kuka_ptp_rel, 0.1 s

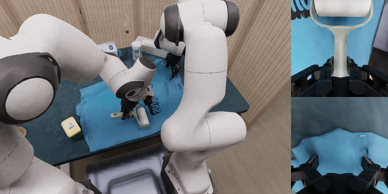R joints -10 34 -7 -116 23 144 10, 561 -392 11, 0 18 -98, -100 0 0, 85. L joints -40 6 -12 -142 20 130 -21, 281 -38 99, 2 36 -93, -100 2 -2, 24. Camera -198 -10 861, 57 -17 -80, -29 -96 0

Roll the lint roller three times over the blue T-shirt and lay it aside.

L: PTP_REL {A1 -0.64, A2 1.90, A3 -0.42, A4 2.47, A5 -0.18, A6 -0.05, A7 -0.75}
L: GRIP(0.4)
